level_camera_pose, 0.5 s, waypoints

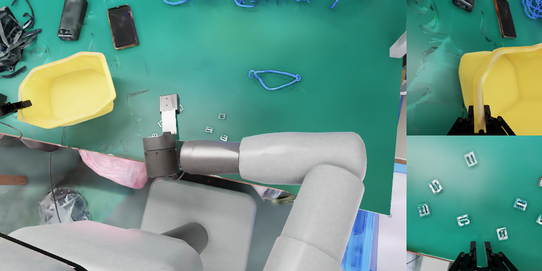R -153 838 149, -1 98 21, 100 0 5, 13. L -589 742 270, 46 71 53, 82 -57 4, 14. Camera 873, -11 97 22, 99 12 0
R462709287499598521600500505013 L353686318546571553582443504014

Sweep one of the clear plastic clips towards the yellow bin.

R462710287499598521600500504013 L357685284559572538581444481000
